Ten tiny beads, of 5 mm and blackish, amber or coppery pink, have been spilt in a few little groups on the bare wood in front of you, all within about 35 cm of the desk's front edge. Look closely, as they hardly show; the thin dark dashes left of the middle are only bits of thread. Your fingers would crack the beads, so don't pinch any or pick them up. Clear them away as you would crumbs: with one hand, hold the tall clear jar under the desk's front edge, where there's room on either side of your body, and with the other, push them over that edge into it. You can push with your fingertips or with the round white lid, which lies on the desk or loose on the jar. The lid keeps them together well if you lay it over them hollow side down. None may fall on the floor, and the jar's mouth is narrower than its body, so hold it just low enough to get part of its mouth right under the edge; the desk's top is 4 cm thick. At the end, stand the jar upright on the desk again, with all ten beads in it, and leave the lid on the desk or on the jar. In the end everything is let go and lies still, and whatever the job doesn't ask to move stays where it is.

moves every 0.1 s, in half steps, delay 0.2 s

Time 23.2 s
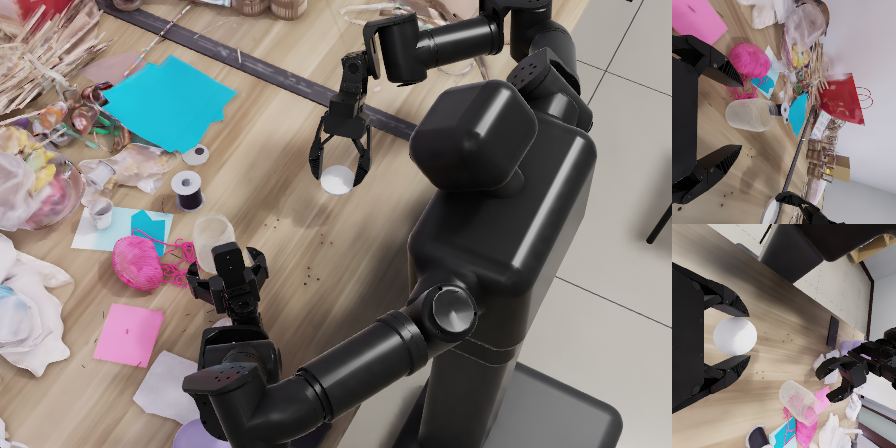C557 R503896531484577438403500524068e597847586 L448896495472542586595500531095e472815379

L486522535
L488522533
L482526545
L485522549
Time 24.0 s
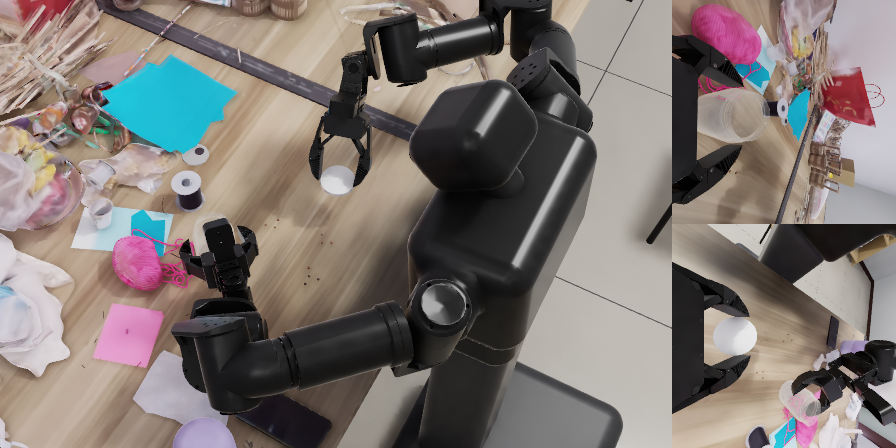C557 R503896531484577438403500524068e597847586 L442905513472542586595500531095e464821399

L498502500500500500469
L498502500500500500474
L498502500500500500486
L498500500500500500486
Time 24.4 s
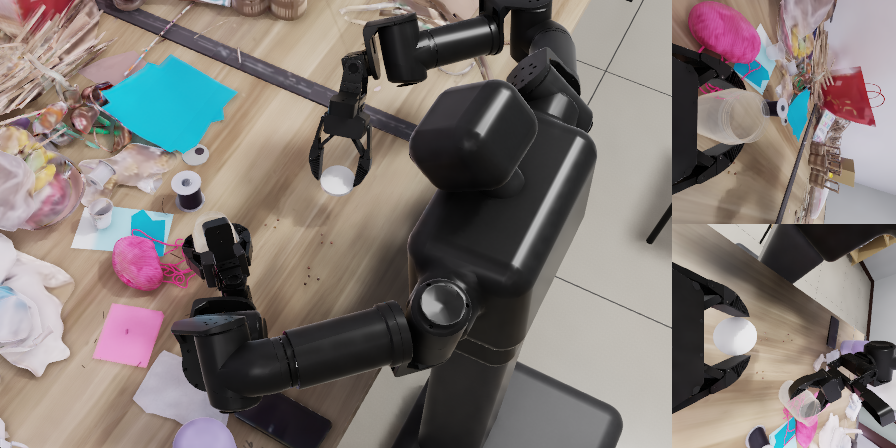C557 R503896531484577438403500524068e597847586 L442905513472542586595500531079e464821400

L500500498500500500486
L500492498
L500480500
L498462500
L498448500
L498454500
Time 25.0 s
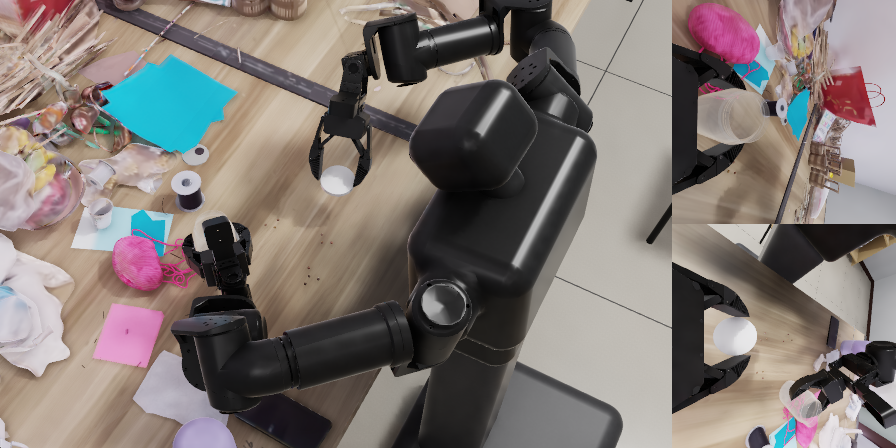C557 R503896531484577438403500524068e597847586 L442903513472543586595500531079e464820399

L498466502
L500482500
L500490500
hold
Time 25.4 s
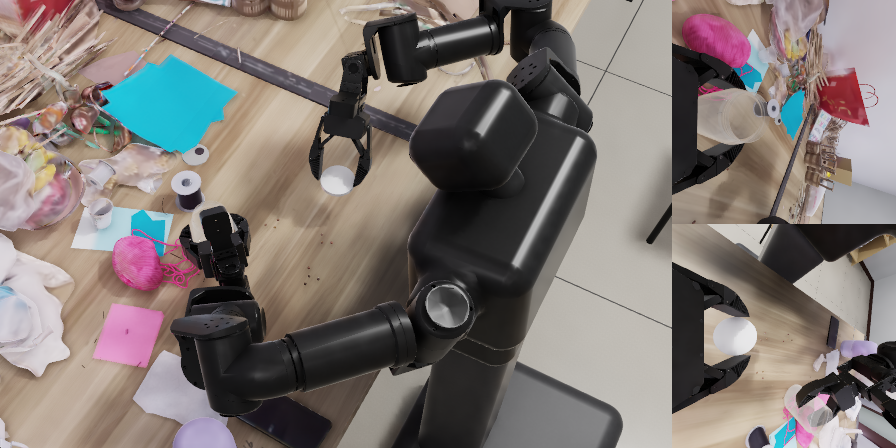C557 R503896531484577438403500524068e597847586 L442896513472543586595500531079e465815396

hold
hold
hold
hold
hold
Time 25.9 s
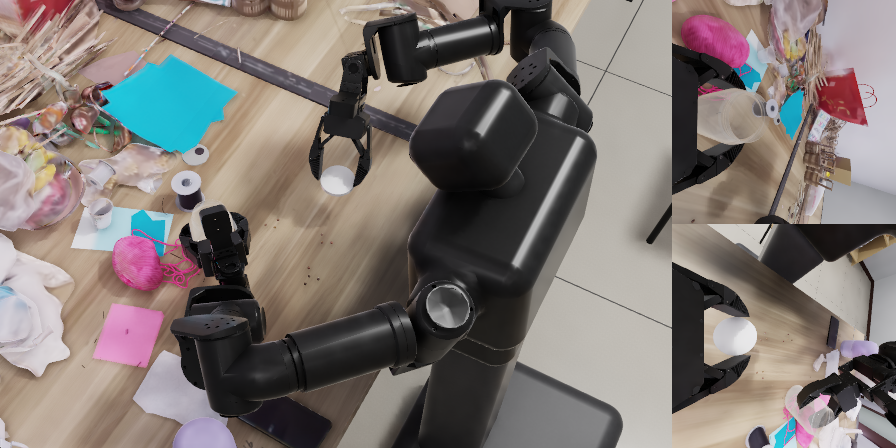C557 R503896531484577438403500524068e597847586 L442895513472542586595500531079e465815395

hold
L513500487
L523500475
L540502462500502498490
L550500454500504500490
L546500456
L546500456500504500490
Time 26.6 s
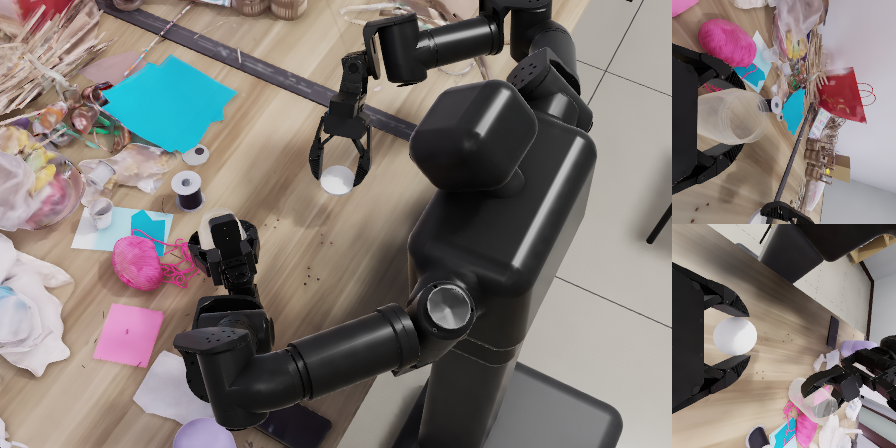C557 R503896531484577438403500524068e597847586 L448895507473542586595500530079e467815390

L550498452
L553500451500502498490
L533500472
L532500470500502500490
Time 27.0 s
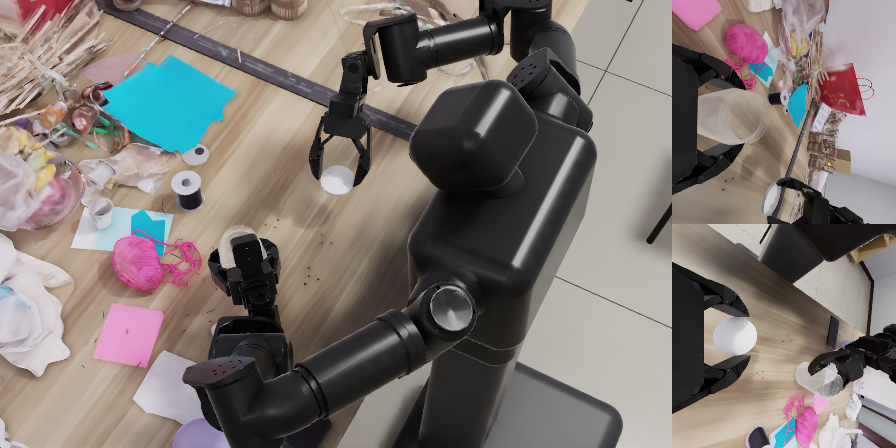C557 R503896531484577438403500524068e597847586 L458895497475543587596500527079e472816379

L544498458
L553500451500504498490e564528421
L533496472e547524446
L527496471
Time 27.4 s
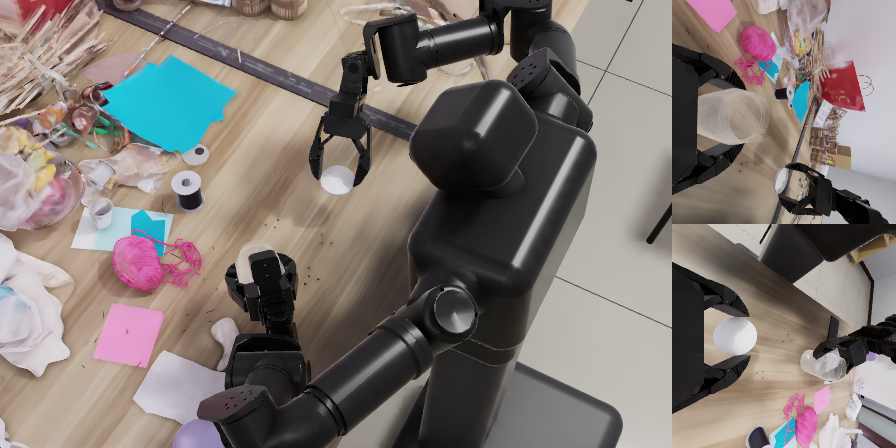C557 R503896531484577438403500524068e597847586 L467896489477543587597500525079e480818368

L542496460502502502490
L552498453502502500490
L523488471
L526494467
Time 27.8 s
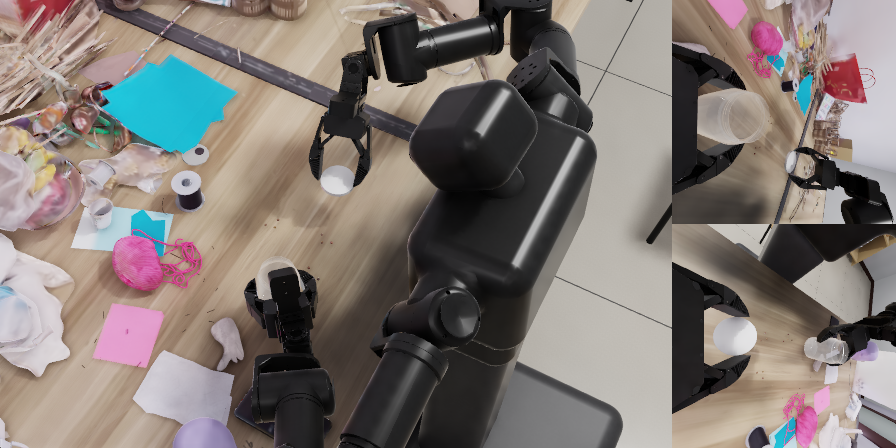C557 R503896531484577438403500524068e597847586 L476896481480543588598500522079e499829353

L542498456500502500490
L553504447498502498490
L532504468
L534502468500502498490
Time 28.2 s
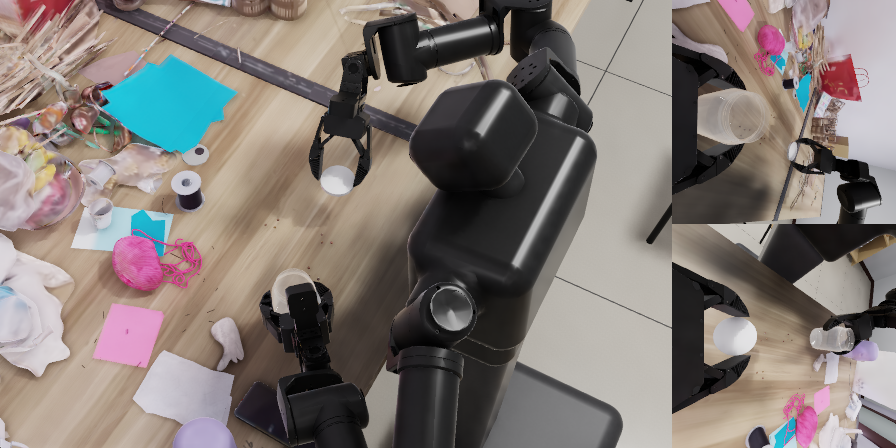C557 R503896531484577438403500524068e597847586 L483895474480542589598500522079e523836345

L546500458
L555506449
L536504468e558476497
L538504470498502498490e556474501
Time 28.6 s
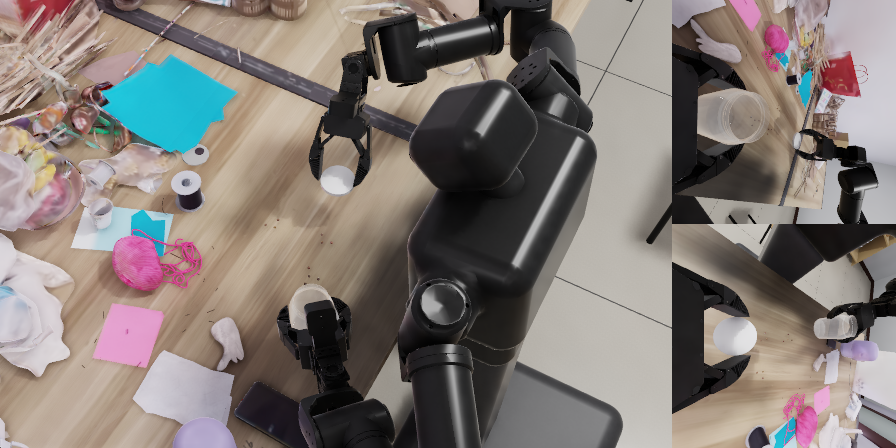C557 R503896531484577438403500524068e597847586 L492895466481542589598500520079e538832342

L550500464
L558504455
L540504470
L539508472
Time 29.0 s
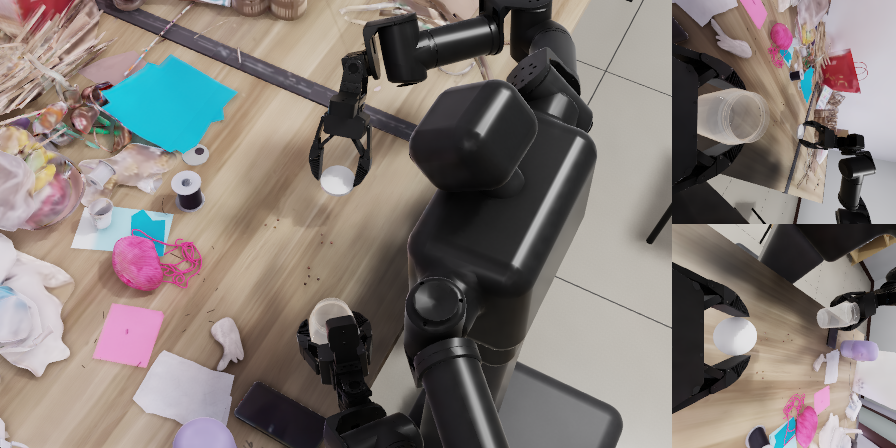C557 R503896531484577438403500524068e597847586 L501895459482542589598501519079e551825343

L554506467
L564510457
L542508470
L541508472
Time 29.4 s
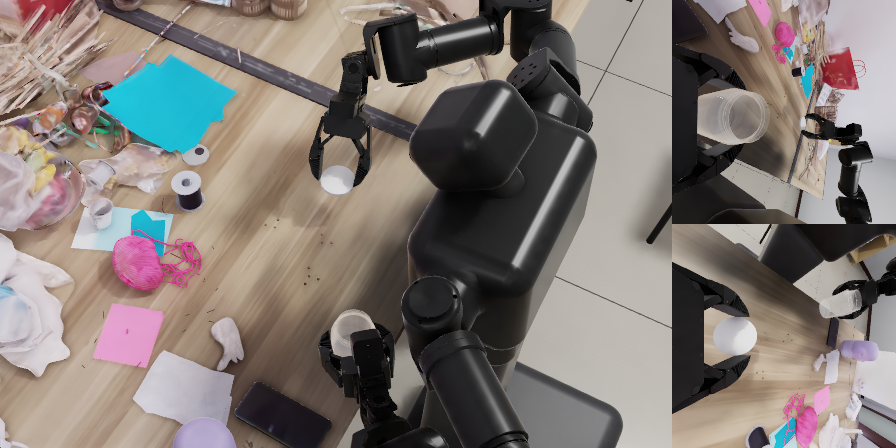C557 R503896531484577438403500524068e597847586 L510895453482541589598501519079e560817344

L556504469
L566510459e547464524
L543508472e533480518
L533530482
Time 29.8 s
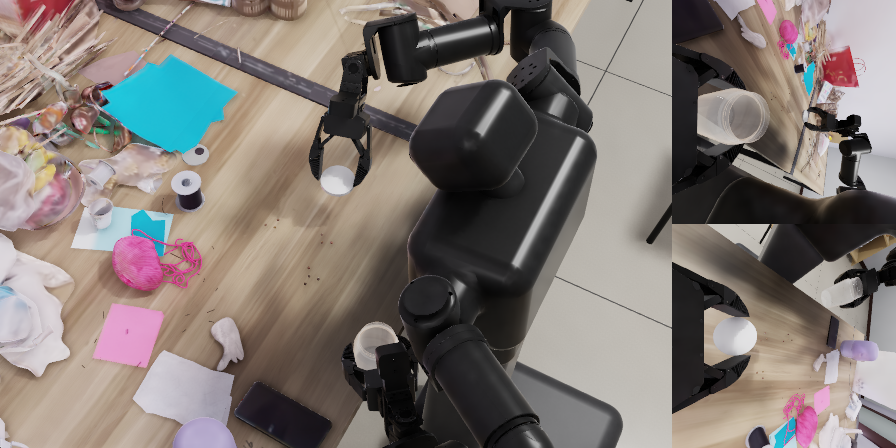C557 R503896531484577438403500524068e597847586 L520895447482541589598501519079e566811347

L541548484
L539552482
R490504497498502498490 L520558493
R480510495496504498490 L508568502
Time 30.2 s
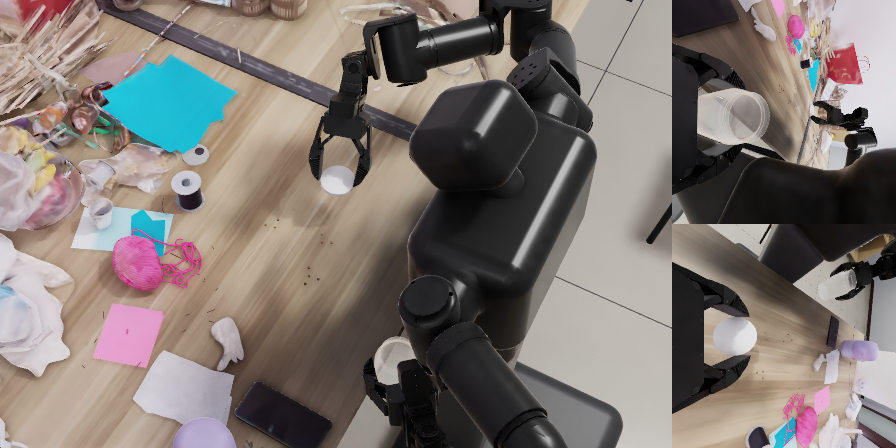C557 R503896531484577438403500524068e597847586 L528901443483542589598500519079e571812349

R476510495496504498490 L504574508
R484506497 L502546506
R478508495498504498490 L502546504
R464514494496506496490 L504562506
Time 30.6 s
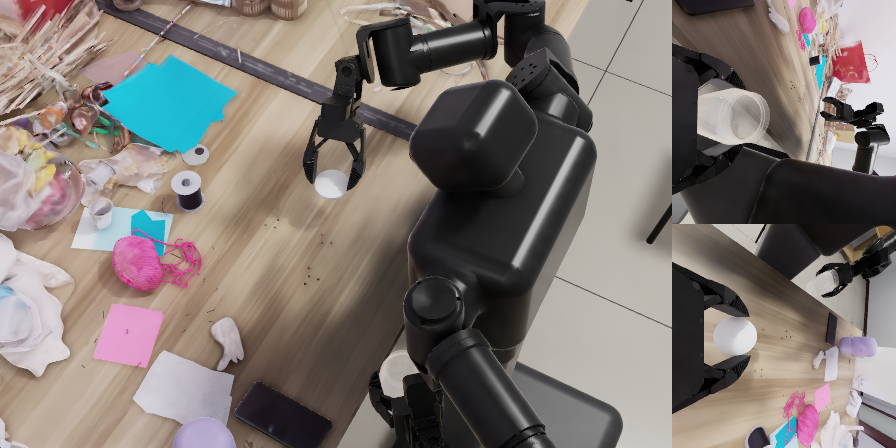C557 R500898530484575436404501526068e594850585 L530914443482542589598500520079e571824349

R458518492496506496490 L504574506e505574516
R474510497 L502546506e507548514
R474510495498504498490 L500546504
R464514494496508496490 L502562506
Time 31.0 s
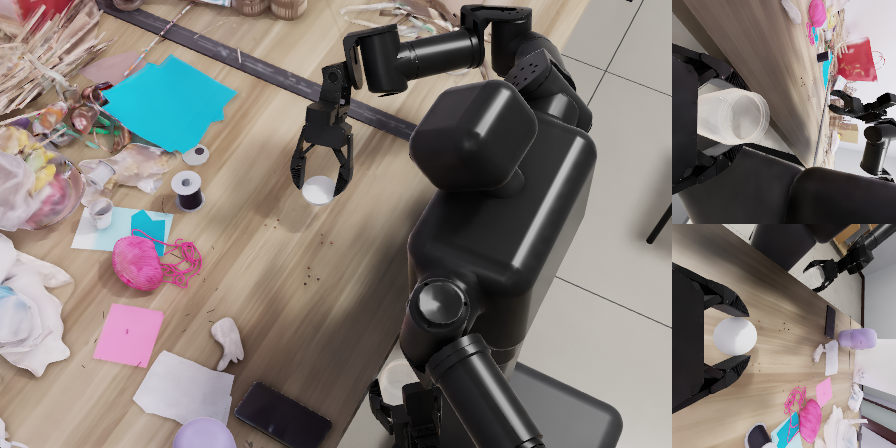C557 R493901528483574435405504529068e588853583 L531926444483542589598500519079e571835351

R460516490494508496490 L504574506
R474510495 L502546506
R466514494496506498490 L497546510
R452518492494508496490 L493556516
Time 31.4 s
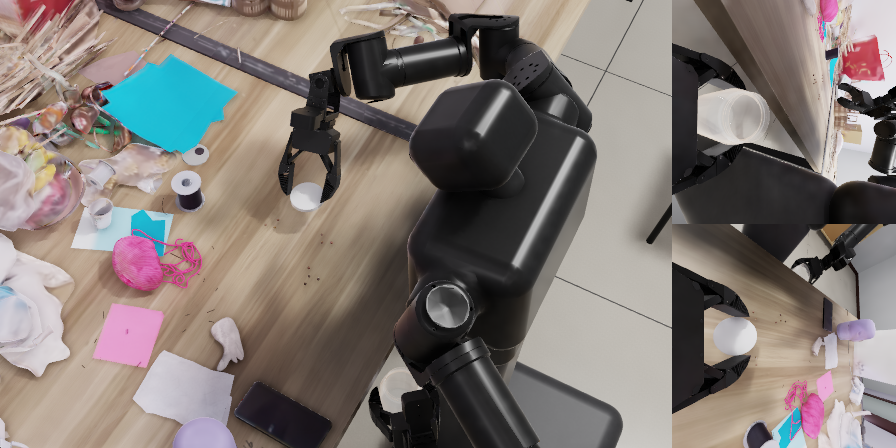C557 R487903527482573434406507533068e582856580 L531937446482542589598500520079e571846354

R460516492496506496490 L493548514
R466514494498506496490 L485520515
R466514494496506496490 L483504517
R468512492496504498490 L481498519
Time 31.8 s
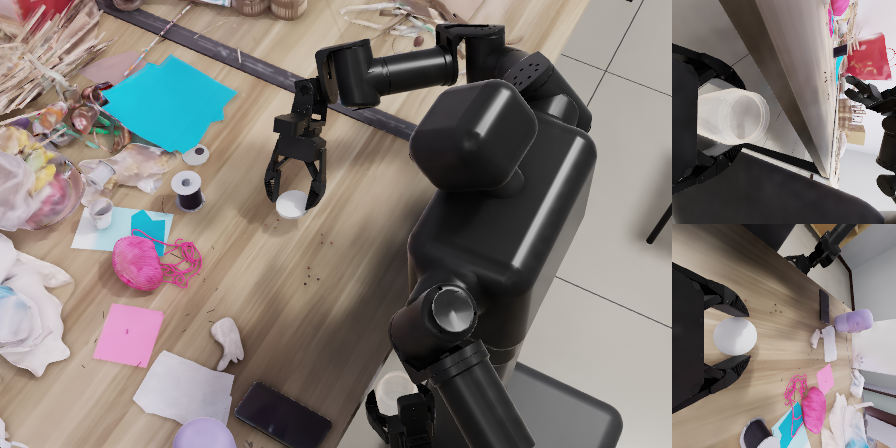C557 R480907525481571432408511537068e576859577 L530946448482543589598500520079e570854358

R474510497498504498490 L485498515
R482504499 L492498510
R486504499498502500490 L492498508
R486504499498504500490 L492498510
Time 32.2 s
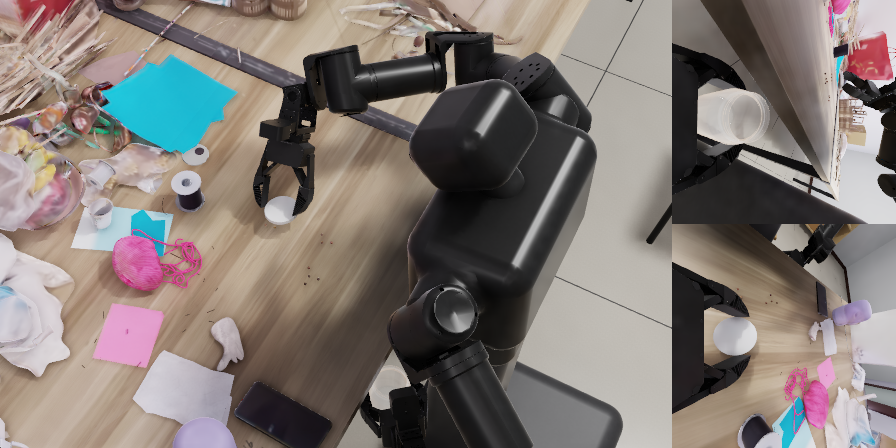C557 R474909523481570431409513539068e571861574 L526946451483543589598500519079e569856358

R484504497 L490498509
R486504497498502498490 L492498510
R486504497 L492498510
R488502497498502498490 L492498510
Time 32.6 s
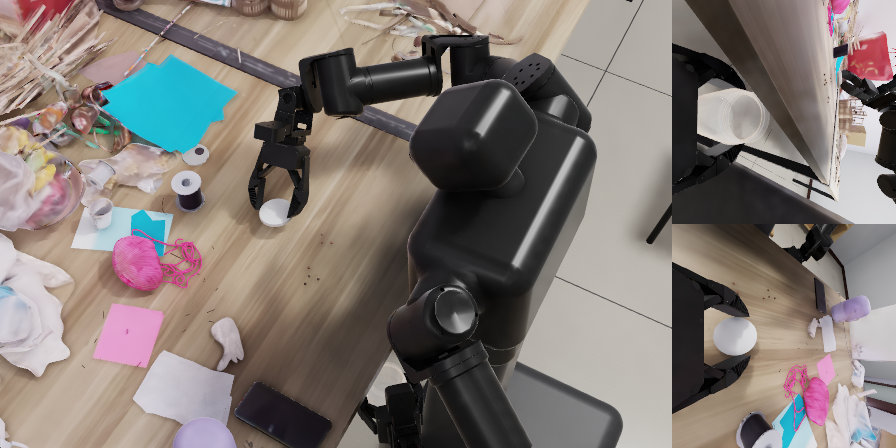C557 R471911523480569431410514541068e569861573 L525946453483543589598500519079e569856359

R494500500 L496500504
hold
hold
R500496500
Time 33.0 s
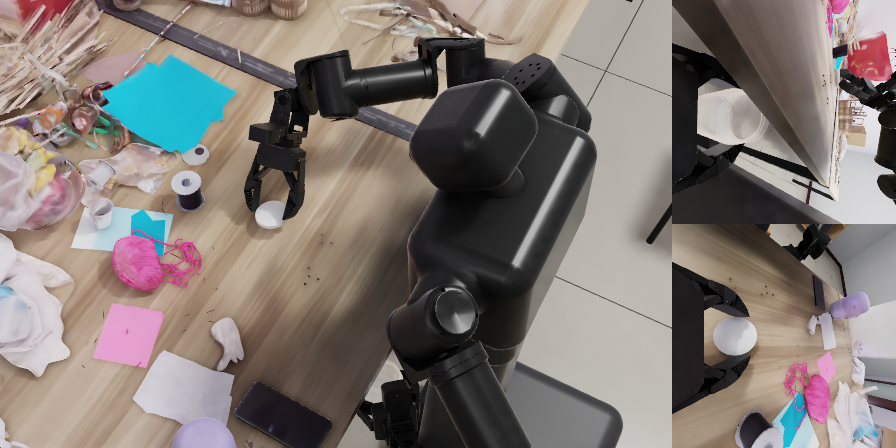C557 R470912523479569430410515542068e567862572 L523946454482542589598500519079e568857359

R500496500
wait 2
R498514500500500500507
R498532500
R500530500
R502520498
R513508479500492502500
